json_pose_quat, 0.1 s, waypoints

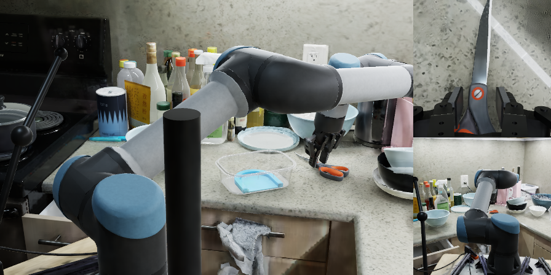R 709 140 25, 8 23 -97, 99 -14 5, 31. Camera -443 -673 631, 63 69 -37, 74 -67 0
{"arm": {"position": [0.709, 0.140, 0.025], "rotation": [0.062, -0.747, -0.653, -0.106], "gripper": 0.031}}

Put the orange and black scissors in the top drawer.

{"arm": {"position": [0.709, 0.141, 0.025], "rotation": [0.061, -0.747, -0.653, -0.106]}}
